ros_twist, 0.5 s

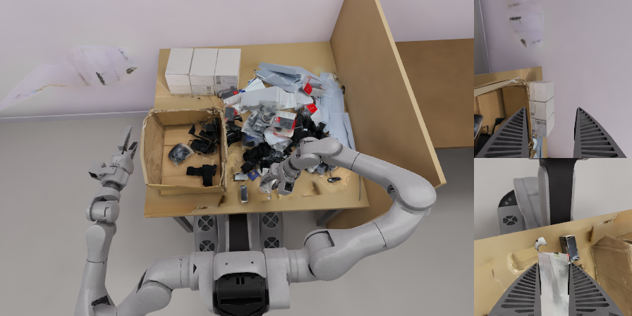R 352 -136 158, 0 35 -94, 19 92 34, 48. L 514 402 354, 95 -7 -29, 29 -5 96, 79. Camera -46 -7 1330, 42 0 -91, -5 -100 -2

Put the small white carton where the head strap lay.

right_twist: {linear: {x: -0.091, y: 0.008, z: -0.040}, angular: {x: 0.05, y: 0.04, z: 0.22}}
right_gripper: {position: 0.046}
left_twist: {linear: {x: 0.000, y: 0.000, z: 0.000}, angular: {x: 0.00, y: 0.00, z: 0.00}}
left_gripper: {position: 0.080}
